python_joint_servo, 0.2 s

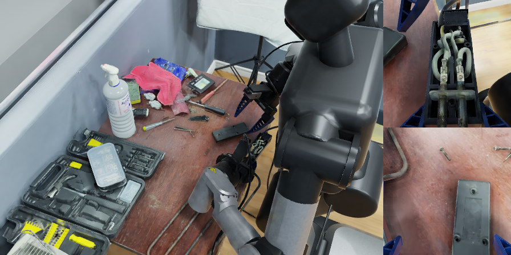R joints 30 -31 5 -144 132 -64 53, 219 -135 79, 42 53 -74, 78 -62 -1, 81. L joints -3 32 -32 -105 -97 -66 -4, 166 -23 31, -19 -85 -49, -97 22 0, 45. Camera 22 746 1131, 26 -58 -77, -91 -41 0
right.servo_j([0.520, -0.547, 0.088, -2.507, 2.302, -1.115, 0.925])
right.gripper.move(0.081)
left.servo_j([-0.056, 0.564, -0.553, -1.834, -1.695, -1.144, -0.075])
left.gripper.move(0.045)

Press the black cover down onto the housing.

right.servo_j([0.521, -0.520, 0.080, -2.489, 2.335, -1.104, 0.945])
right.gripper.move(0.082)
left.gripper.move(0.030)
